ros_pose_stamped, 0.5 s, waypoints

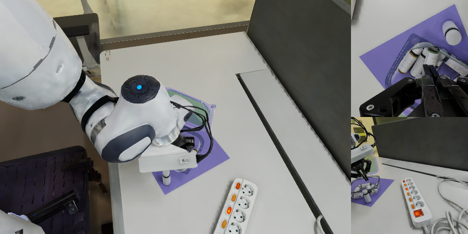R 452 145 122, 23 11 -97, -95 25 -20, 0. Camera 358 -225 779, 15 60 -78, 97 -24 0
pose: {position: {x: 0.4519, y: 0.1454, z: 0.1224}, orientation: {x: -0.612, y: 0.780, z: -0.029, w: 0.126}}
gripper: {position: 0.0001}

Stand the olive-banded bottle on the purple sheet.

pose: {position: {x: 0.4576, y: 0.1729, z: 0.0986}, orientation: {x: -0.546, y: 0.836, z: 0.034, w: 0.051}}
gripper: {position: 0.0384}
